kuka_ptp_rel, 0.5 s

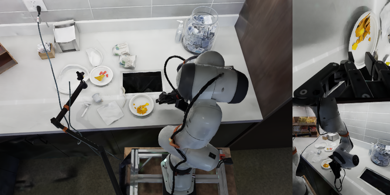R joints -29 8 19 -155 67 129 -69, 344 96 58, 0 75 -66, 0 66 75, 26. Camera -231 168 1257, 45 0 -89, 1 -100 0

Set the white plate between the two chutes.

PTP_REL {A1 -0.97, A2 0.74, A3 0.58, A4 0.29, A5 -0.11, A6 -0.28, A7 -0.46}
GRIP(26.4)
